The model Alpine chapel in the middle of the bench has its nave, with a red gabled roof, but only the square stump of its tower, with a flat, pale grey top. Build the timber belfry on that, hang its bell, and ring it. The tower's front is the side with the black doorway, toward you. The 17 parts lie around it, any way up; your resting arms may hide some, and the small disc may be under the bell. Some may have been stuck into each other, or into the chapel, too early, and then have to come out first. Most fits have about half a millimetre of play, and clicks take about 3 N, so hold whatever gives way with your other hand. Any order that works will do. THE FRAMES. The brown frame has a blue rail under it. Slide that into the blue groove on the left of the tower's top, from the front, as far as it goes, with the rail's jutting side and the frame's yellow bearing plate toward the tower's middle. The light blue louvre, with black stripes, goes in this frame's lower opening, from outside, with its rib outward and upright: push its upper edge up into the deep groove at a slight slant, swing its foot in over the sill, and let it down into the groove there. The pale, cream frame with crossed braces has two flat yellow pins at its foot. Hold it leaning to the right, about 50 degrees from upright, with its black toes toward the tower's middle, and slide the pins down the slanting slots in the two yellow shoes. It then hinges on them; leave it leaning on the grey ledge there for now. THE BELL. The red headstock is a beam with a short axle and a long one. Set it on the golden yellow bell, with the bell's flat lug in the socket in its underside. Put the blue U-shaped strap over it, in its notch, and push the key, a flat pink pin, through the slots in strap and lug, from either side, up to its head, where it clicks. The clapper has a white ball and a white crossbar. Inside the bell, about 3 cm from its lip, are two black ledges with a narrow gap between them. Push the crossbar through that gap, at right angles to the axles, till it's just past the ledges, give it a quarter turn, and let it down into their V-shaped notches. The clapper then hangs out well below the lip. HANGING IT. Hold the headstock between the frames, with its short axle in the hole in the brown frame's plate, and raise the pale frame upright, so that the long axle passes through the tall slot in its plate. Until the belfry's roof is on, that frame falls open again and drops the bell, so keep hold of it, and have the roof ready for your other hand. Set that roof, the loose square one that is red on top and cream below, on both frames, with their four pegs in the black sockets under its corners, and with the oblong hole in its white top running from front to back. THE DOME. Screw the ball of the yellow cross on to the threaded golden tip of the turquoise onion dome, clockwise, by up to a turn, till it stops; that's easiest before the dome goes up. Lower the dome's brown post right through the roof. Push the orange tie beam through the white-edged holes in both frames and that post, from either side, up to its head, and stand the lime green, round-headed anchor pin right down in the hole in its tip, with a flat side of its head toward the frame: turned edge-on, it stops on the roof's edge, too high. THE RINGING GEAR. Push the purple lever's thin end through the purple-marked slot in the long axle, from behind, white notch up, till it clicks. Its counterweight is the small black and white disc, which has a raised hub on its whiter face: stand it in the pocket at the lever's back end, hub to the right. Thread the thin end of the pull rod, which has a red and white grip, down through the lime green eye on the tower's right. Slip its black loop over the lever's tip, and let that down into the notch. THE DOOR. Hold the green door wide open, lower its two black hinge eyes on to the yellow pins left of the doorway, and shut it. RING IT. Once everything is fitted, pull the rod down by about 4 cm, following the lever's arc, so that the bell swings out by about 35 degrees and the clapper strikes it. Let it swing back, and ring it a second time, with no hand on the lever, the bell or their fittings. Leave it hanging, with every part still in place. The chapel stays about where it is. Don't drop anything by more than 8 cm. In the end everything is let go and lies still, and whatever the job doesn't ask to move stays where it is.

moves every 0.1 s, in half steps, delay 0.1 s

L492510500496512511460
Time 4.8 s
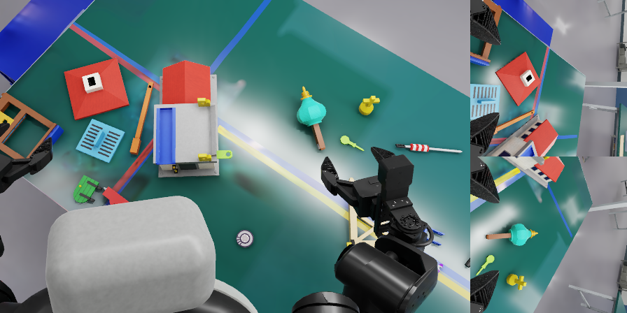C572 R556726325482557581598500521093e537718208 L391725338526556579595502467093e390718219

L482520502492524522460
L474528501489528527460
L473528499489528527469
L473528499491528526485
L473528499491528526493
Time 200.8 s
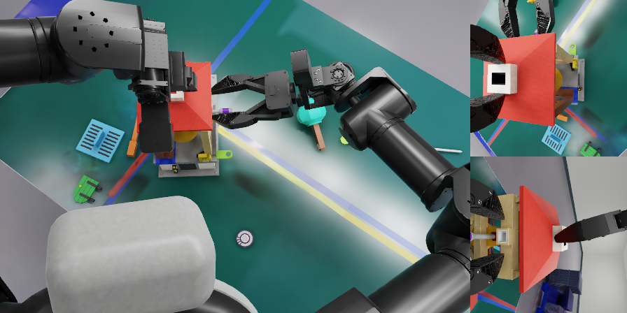C572 R483713345403526497497500600050e582671273 L468697345499597525400500497042e397600295

L500508498
L500504498
hold
hold
L498500498500502502490
hold
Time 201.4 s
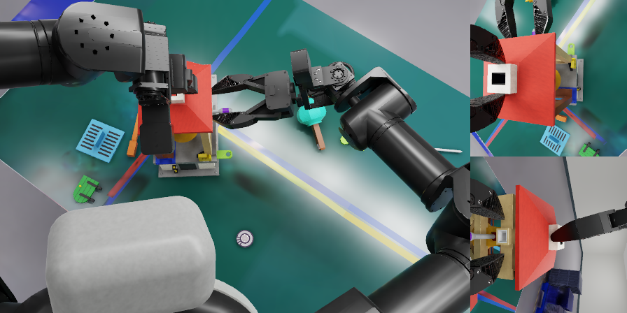C572 R483713345403526497497500600050e582671273 L468698345499597525400500498042e397601296

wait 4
L500502500
L500504500
L500506500
L500506500
L500508500
L500508500e491512508
L500508498e491514508
L502506498
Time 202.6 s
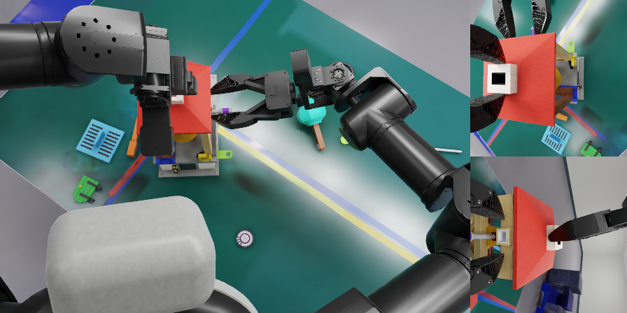C572 R483714345403526497497500600050e582671273 L468700345498597525400499498042e397602297

L500508500
L500510500
L500508500
L500500500
hold
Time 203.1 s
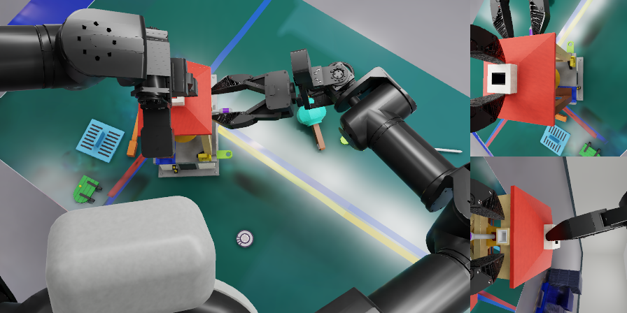C572 R483713345403526497497500600050e582671273 L468700345499597525400499498042e396603297

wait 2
L498502500
hold
L500504500
L500506500
L500506500
L498506498
L498504498
L498504498e493508504
L500504498e495508503
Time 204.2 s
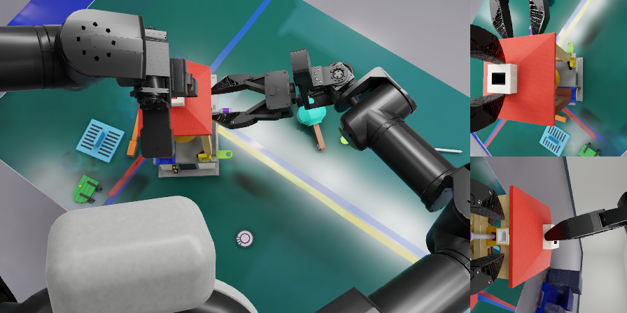C572 R483713345403526497497500600050e582671273 L468701345499597526400499498042e396603297

hold
hold
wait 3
L498504500500500500522
L498504500500500500522
L500504498500500500520
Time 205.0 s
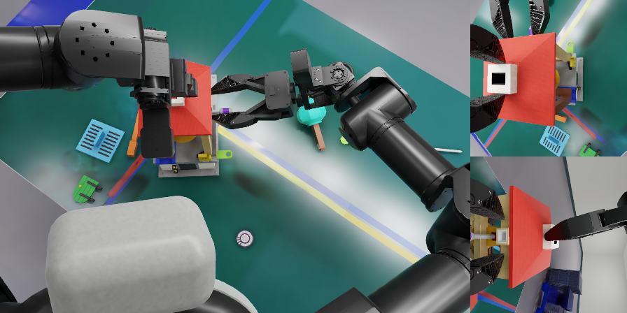C572 R483713345403526497497500600050e582671273 L468701345499597525400499498053e395604298

L500500498500500500510
hold
hold
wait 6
R524500499 L499474494
R549500500 L499446486
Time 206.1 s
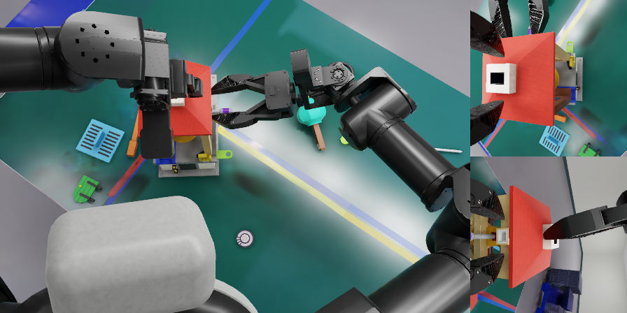C572 R484713344403525496496500600050e584670272 L467700344498597525400499498063e393603297

R567510507497512496490 L474450493
R564520505494522493490 L445472499
R555522499494522491492 L429488502
R546526495494520493500 L429494502
R544528495494522493500 L427500504
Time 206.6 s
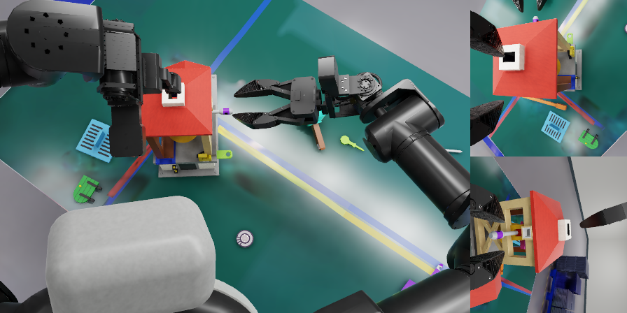C572 R498717346405530510511502599041e589668264 L456693343499597526400500499063e384602292

R544536493492522491500 L422504506
R527522493495514495500 L452502504
R525522493495514495500 L452502504
R532528496494520493500 L440504504
R542536496494522491500 L424506507
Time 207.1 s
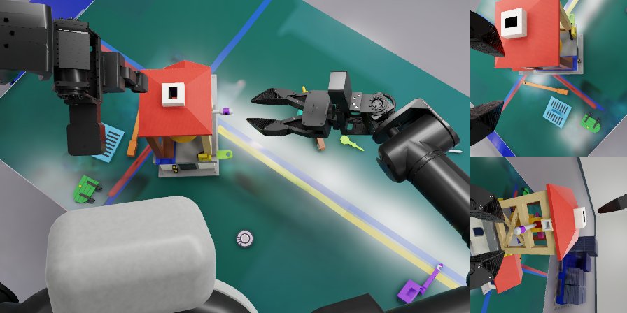C572 R508724345411537526530506595041e594665256 L439693344499597526400499499063e371605286

R525524493495512495500 L452504504
R525524495495514495500 L452504504
R534528497494520493500 L438504504
R543536491492524491500 L424506505
R525524493495514495500 L452502506
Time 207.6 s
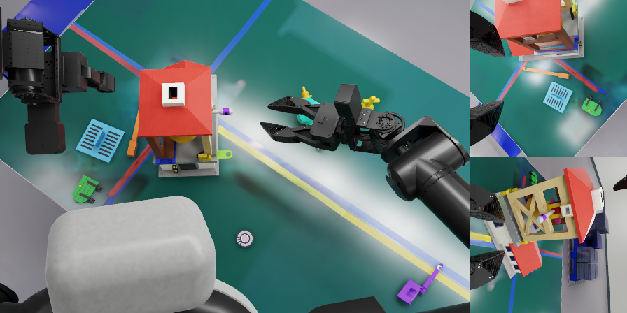C572 R516731345418543538545508589041e597662249 L424695345499597525400499499063e361610280

R523524493495514495500 L453502508
R532530498494520493500 L436502507
R541538492494522491500 L422504510
R525524493495514495500 L453502508
R523524493495514495500 L451502508
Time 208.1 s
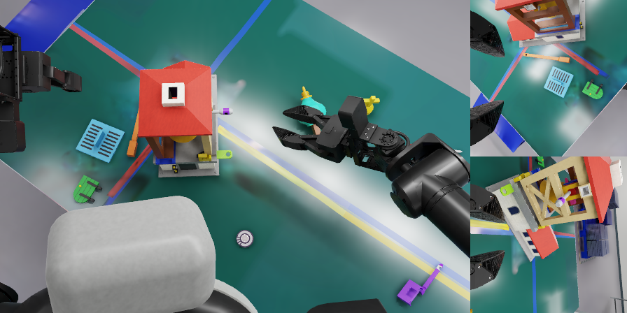C572 R523737345427549548558508581041e598660244 L411695346499597525400499499063e353616275

R532528496494520493500 L436504507
R541538492492522491500 L422504510
R525524493495514495500 L452502506
R531530494495518495500 L480500504
R548542494492528491500 L496500503
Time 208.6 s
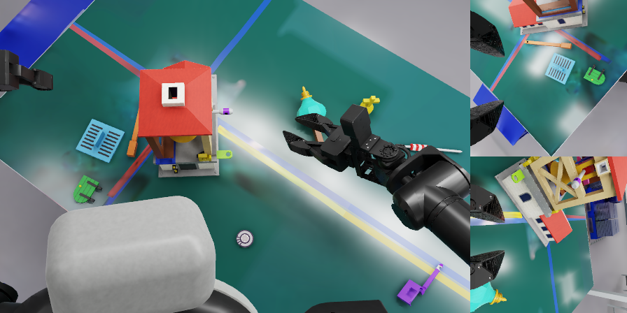C572 R530742345438554557570507571041e599659241 L401696347499597525400500498063e349620271

R536536489492520491500
R535534491494520493500
R548542496494530491500
R537536491493522493500
R528532488493518493500
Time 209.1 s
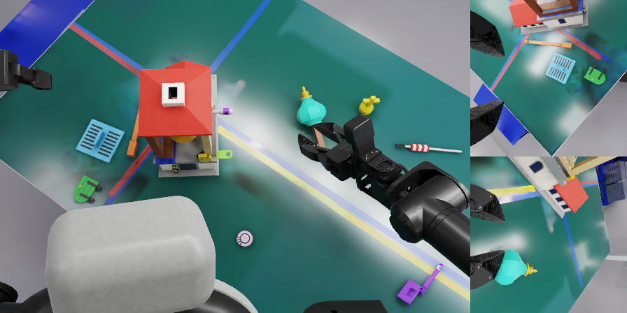C572 R540752343456562565585505553041e599659239 L400696347499597526400500498063e349620271

R538534496494522491500
R537536493492520491500
R524532497495516495500
R517528503497514496500
R515528501495512497500
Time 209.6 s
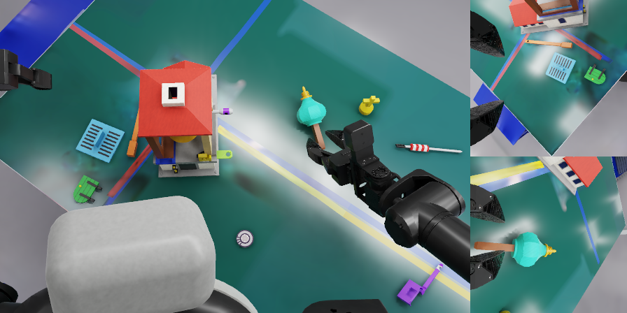C572 R548759344470567568592501538041e599660240 L400696347499597525400499498063e349620271

R515522501497510496500
R513516502497506496500
R510516500498506498500
R513512504498506498500
R511512502498506498500
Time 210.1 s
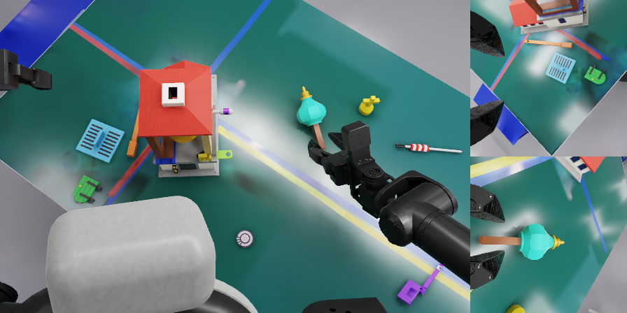C572 R550763344476569569595500533041e598662241 L400696347499597525400499498063e349620271

R511512502499506496500
R509512502
R506510499
R506506499
R504502497
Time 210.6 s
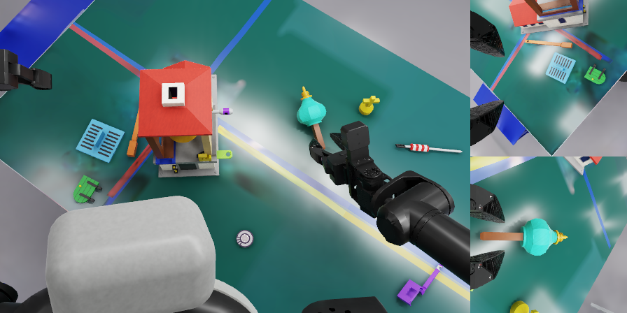C572 R551765345479569569595499530041e598664243 L400696347499597525400499498063e349620271

R504502499
hold
R504502499
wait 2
R498514511498502500500
R493522518
R491520518
R495516517
R497514517
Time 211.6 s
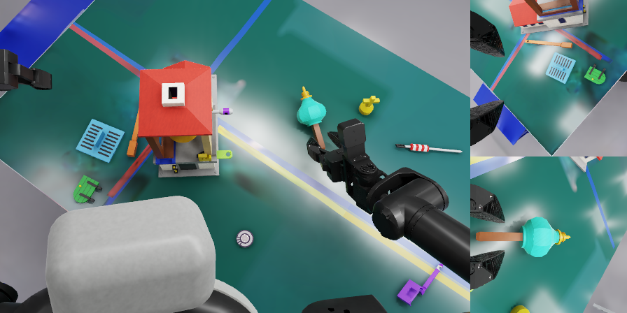C572 R551769348479570568596499529041e597666246 L400696347499597525400499498063e349620271

R495510513
R496508511
R496508511
R494508511
R494508511
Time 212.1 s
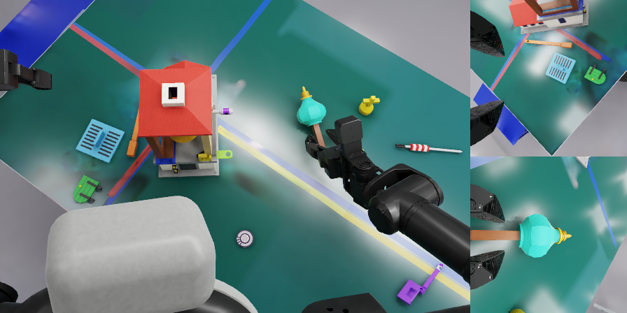C572 R550772351480570568596499529041e595669248 L400696347499597525400499498063e349620271

R496506509
R497502507
R499500504
hold
hold
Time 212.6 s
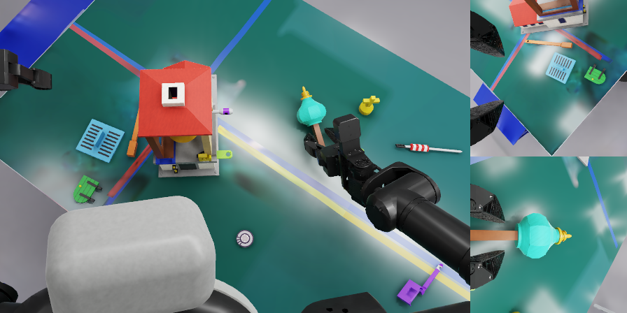C572 R550773352479570569596499529041e595670249 L400696347499597525400499498063e349620271

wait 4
R498500500500500500460
R498500500500500500460
R500500500500500500470
R500500500500500500487
R500500500500500500487
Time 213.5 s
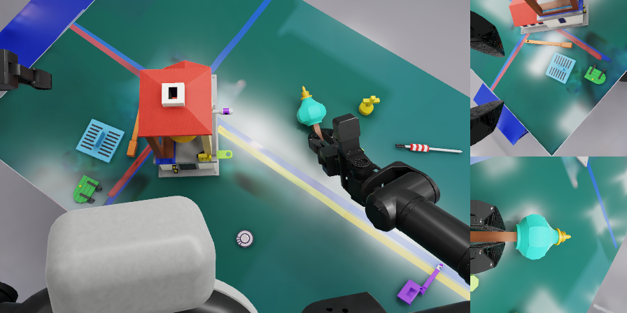C572 R549772352479570569596500529014e595669249 L400696347499597525400499498063e349620271

R502500500500500500487
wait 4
R498470498 L530494496501504494523
R495440497503500504490 L560490494504510489523
R493444506505500505490 L548492494503510493518
R482448500510496508490 L548492494503510493508
R467442488513494514490 L562490494504512489500
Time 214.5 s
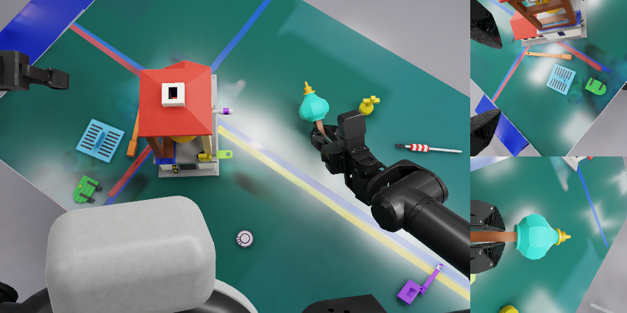C572 R548763351477567571595502530014e597665245 L409695346506596527400506503085e350619273

R464436485513494516490 L574486491506514489500
R462440483513494516490 L574488491504514489500
R460438484513494516490 L574488491504516489500
R459440480513494516490 L572488492504514489500
R460438482513496516490 L574488491506514489500
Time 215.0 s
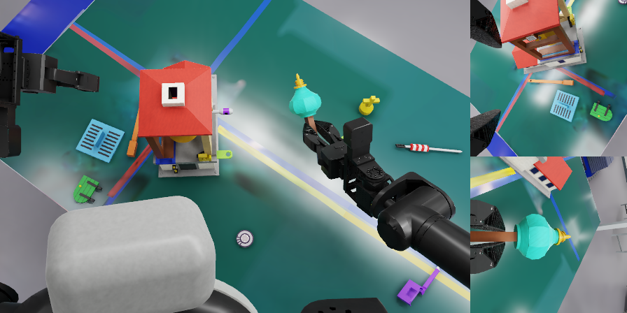C572 R539745348464552578593511536014e599660238 L429691345521593530403517516086e354616276

R457440480514496518490 L575488489506514489500
R457442480514494518490 L573488489504514489500
R459444478513494516490 L571488490504514489500
R459442480513494516490 L572488492504514489500
R457442478513494516490 L573488489504514489500
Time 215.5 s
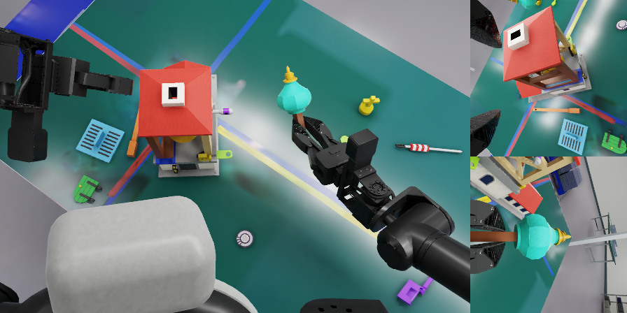C572 R530730344455536581589519541014e600657234 L446689343533590530407525527086e357614279

R459442480513494516490 L574488491506514489500
R457442480513494516490 L573490489506516489500
R459442480513494516490 L573490487504516489500
R459442480511494516490 L573488489504514489500
R459442480511494516490 L574488491504514489500
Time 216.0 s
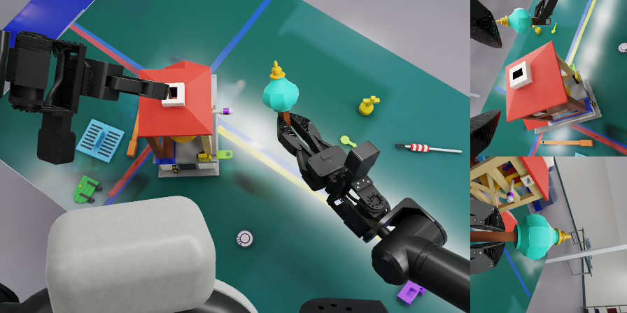C572 R519713340446518583584525549014e600657233 L466686342547584529415534540086e364612285

R457438480514494518490 L572488492504514489500
R457440480514494518490 L572488492506514489500
R457442480514494518490 L572488492505512487500
R457440480513494516490 L571488490504512487500e535488520
R473466487506496509490 L573490489504514489500e539488521
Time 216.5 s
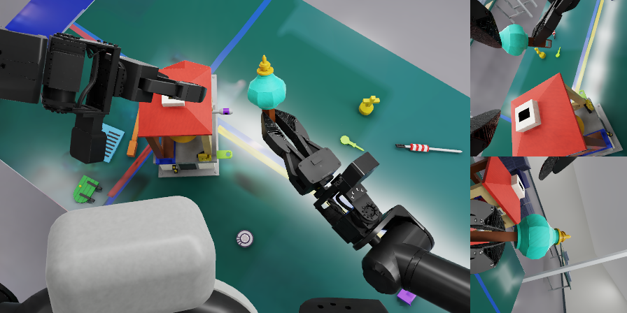C572 R511699336442501581578529556014e600658233 L482683340558577526423541549086e370612290

R489488496 L570490494504514491500
L566492493504512489500
L544494495503508493500
L534500497501506496500
L535502501503506495500
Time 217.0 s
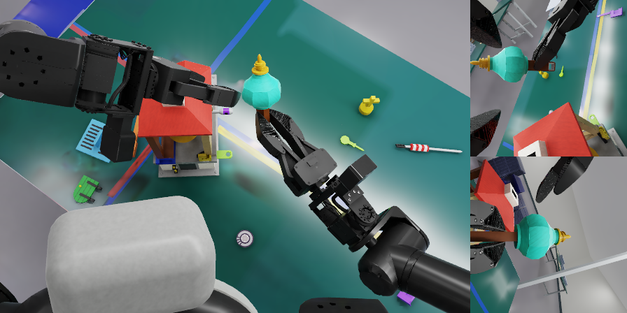C572 R510698335441500581577530556014e600658233 L496682339565572523431545557086e377611295

L535504499501506496500
L528504496501504496500
L522502500
L518502496500504498500
L516502497
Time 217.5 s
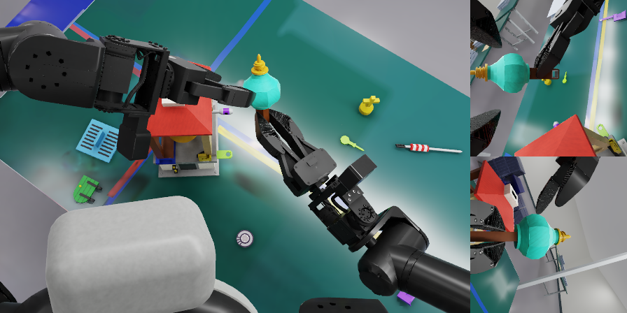C572 R509698335441500581577531556014e600658233 L502683339568570521434546560086e381612298

L513500502
L514500499502502498500
L514498499
L512500498
L508498498
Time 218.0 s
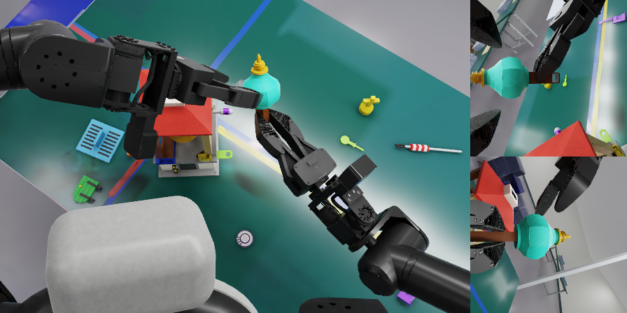C572 R509698335441500581577531556014e600658233 L505683339569569521435546561086e383612299

L504498499
hold
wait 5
L509512504500500498500
L518522507
L518528507
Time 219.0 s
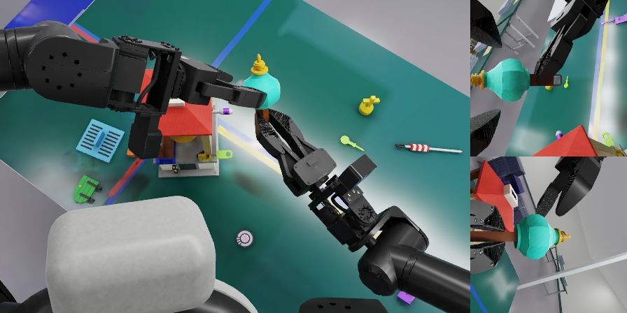C572 R509698335441499581577531556014e600658233 L507685340570568521436547561086e385613300

L511522504
L509516504
L509514504500500498500
L509512504
L507514503
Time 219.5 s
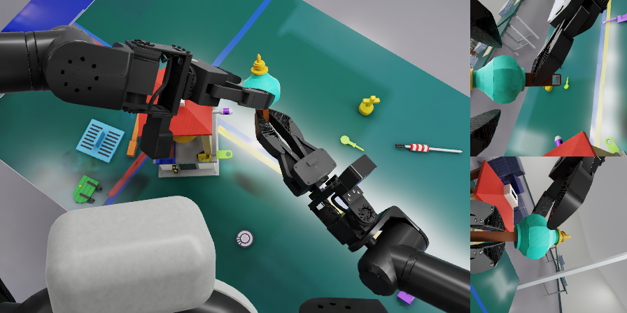C572 R509698335441499581577531556014e600658233 L511688341571567521437548561086e388615303

L507512503
L507512503
L507510503
L504508501
L500504500
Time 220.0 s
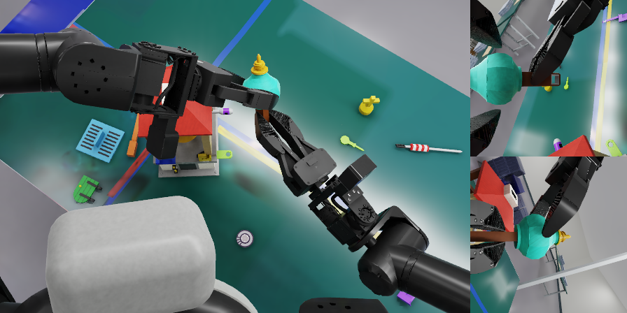C572 R509698335441499581577531556014e600658233 L512690341571567521437548561086e390616303

hold
hold
hold
L498502500500500500460
L500502500500500500460
L500502500500500500460
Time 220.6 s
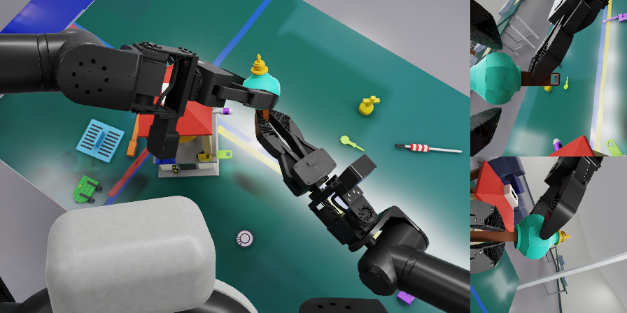C572 R509698335441500581577531556014e600658233 L512690341571567521437548561069e390616304

L500502500500500500460
L500502500500500500460
L500500500500500500460
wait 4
R500500500500500500514
R500500500500500500512
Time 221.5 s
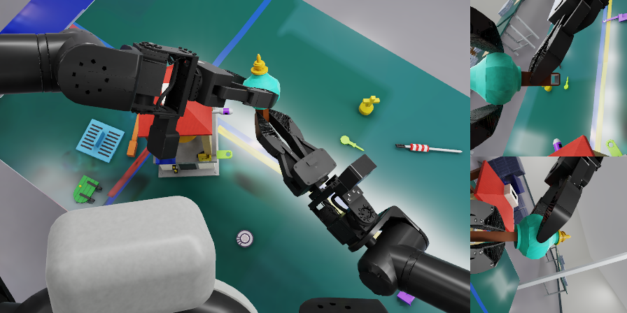C572 R509698335441500581577531556018e600658233 L512690342571567521437548561069e390616304

R500500500500500500510
hold
hold
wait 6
R513502483
R524502467
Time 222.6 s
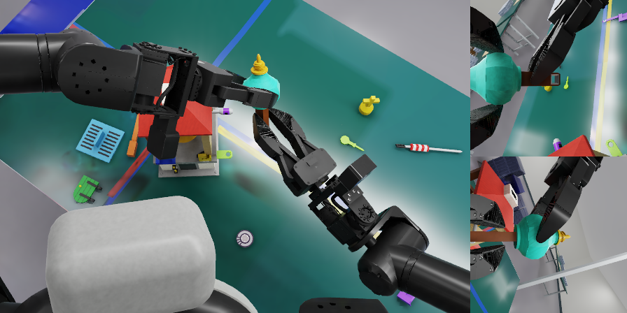C572 R510697334441498581577530557024e600656232 L512690342571567521437548561069e390616304

R540516465496496491511
R547522472494492483511
R558528494493488475509
R559534511490484469500
R565532528491482465500
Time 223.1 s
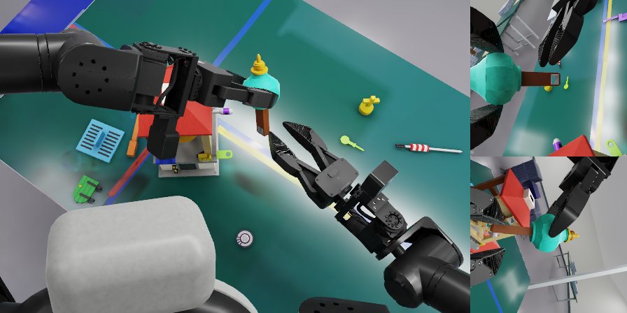C572 R520704329434514573574522563035e601647225 L512690342571567521437548561069e390616304

R562530532493482465500
R561528539495484466500
R558530537493482467500
R557530540493482467500
R555526542493482467500
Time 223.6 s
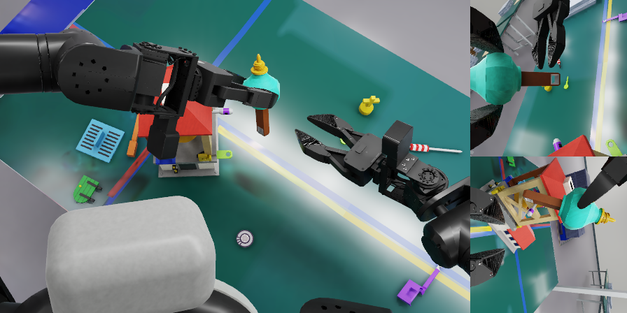C572 R533714335430540558566507575035e600645226 L512690342571567521437548561069e390616304

R555528542494482469500
R555526542494482469500
R555532540493482467500
R551528543494482469500
R551528543492482469500
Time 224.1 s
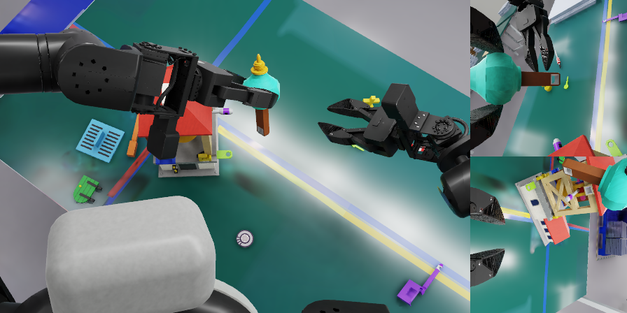C572 R546723343436565541551496586035e600651236 L512690342571567521437548561069e390616304

R553528542492482469500
R551528543494482469500
R551532541494484469500
R549532539492484469500
R550534537490482469500
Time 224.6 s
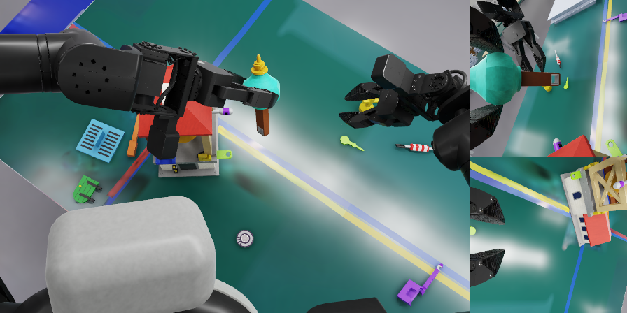C572 R559732352452584525533491594035e596659252 L512690342571567521437548561069e390616304

R550536537492482469500
R552536534491482467500
R551538532489482467500
R550536535490482469500
R549536533490484469500
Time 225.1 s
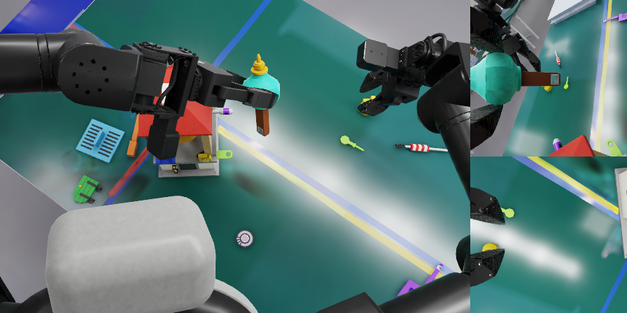C572 R573742361478597509511493599035e588664269 L512690342571567521437548561069e390616304

R544532528493486473500
R533524520494488481500
R527524513495492485500
R523524512495496487500
R516522509496496491500
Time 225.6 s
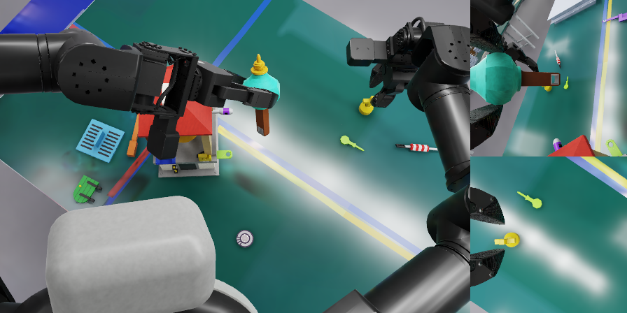C572 R580749366493600504501496600035e580665279 L512690342571567521437548561069e390616304

R513518505496496493500
R513514504498498492500
R511512504499498494500
R509510504499498494500
R511510504499498494500
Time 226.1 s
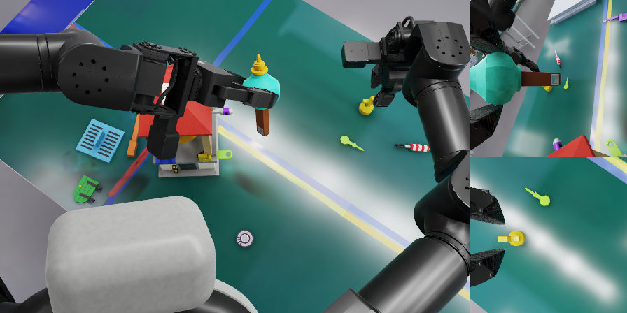C572 R582751367498600502498498600035e577666282 L512690342571567521437548561069e390616304

R509510504499498496500
R509510504499498496500
R507506503
R502502502
hold
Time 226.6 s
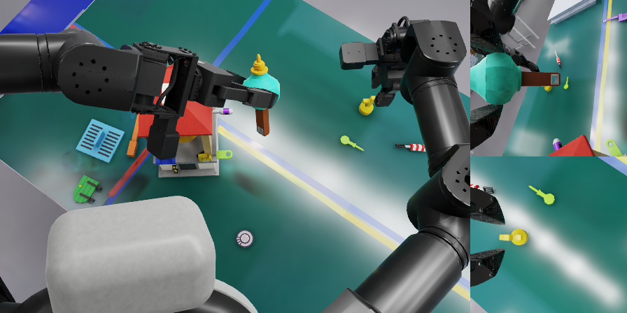C572 R583753368501600501496499600035e574667284 L512690342571567521437548561069e390616304

R504502499
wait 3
R500518500
R500532500
R498532498
R498526498
R498522500
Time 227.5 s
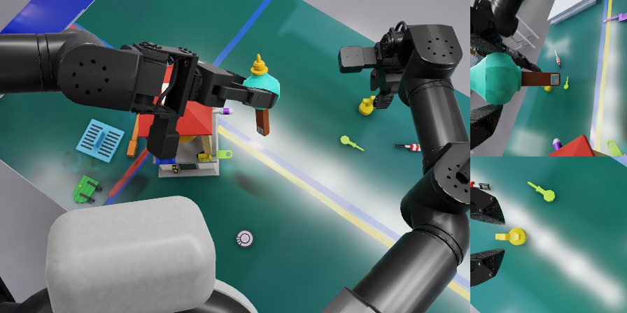C572 R583758368501600502496498600035e573668285 L512690342571567521437548561069e390616304

R498522498
R498518498
R498516498
R498514498
R498514498
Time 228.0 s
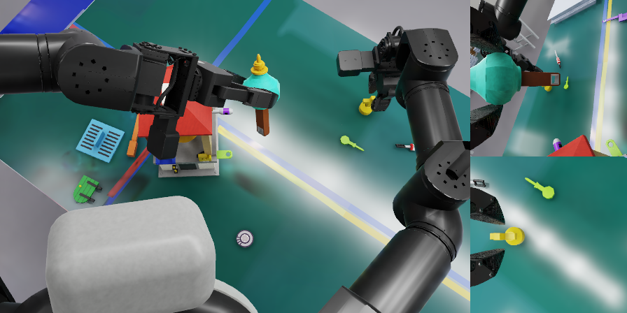C572 R583762368501600502496499600035e570670286 L512690342571567521437548561069e390616304

R498514498
R498510498
R498506498
Re491500506
hold
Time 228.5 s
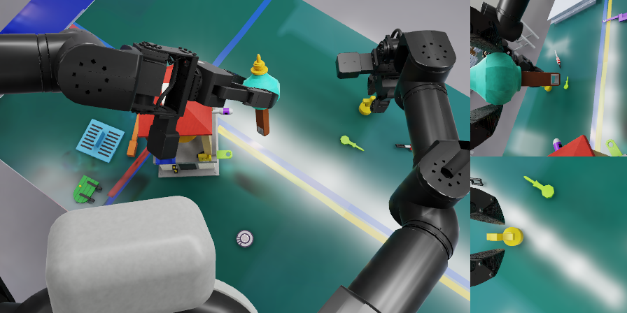C572 R583764367501600501496499600035e569671287 L512690342571567521437548561069e390616304

hold
hold
hold
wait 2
R500500500498500500465
R500500500498500500465
